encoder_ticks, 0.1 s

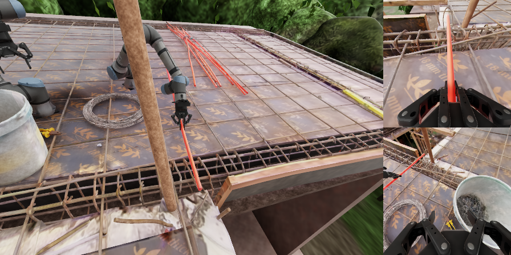R joints -72 -53 -111 -77 83 16, 371 -404 426, 49 2 -87, 0 -100 -2, 88. L joints -83 -130 -93 -16 66 34, 795 193 70, 52 -35 -78, -56 -83 0, 21. Camera 1401 -472 796, -49 61 -62, 72 68 10
1226,1448,783,1167,2987,2227,88,1100,573,992,1861,2800,2432,21

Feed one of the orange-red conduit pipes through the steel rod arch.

1226,1448,783,1167,2987,2227,88,1085,543,1039,1850,2807,2418,0
